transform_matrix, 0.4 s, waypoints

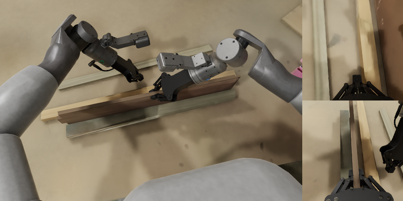R 395 -8 115, -1 79 -61, 100 2 1, 11. L 494 14 47, -19 -59 -78, -97 -3 25, 0. Camera 119 55 777, 36 -7 -93, -20 -98 0
right matrix: -0.019 1.000 -0.015 0.395 0.607 0.023 0.794 -0.008 0.795 0.006 -0.607 0.115; gripper: 0.011
left matrix: 0.171 -0.967 -0.190 0.494 -0.804 -0.025 -0.595 0.014 0.570 0.254 -0.781 0.047; gripper: 0.000

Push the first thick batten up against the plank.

right matrix: -0.020 1.000 -0.013 0.395 0.606 0.022 0.795 -0.007 0.795 0.008 -0.607 0.107; gripper: 0.000
left matrix: 0.171 -0.967 -0.190 0.494 -0.804 -0.025 -0.594 0.014 0.570 0.254 -0.781 0.047
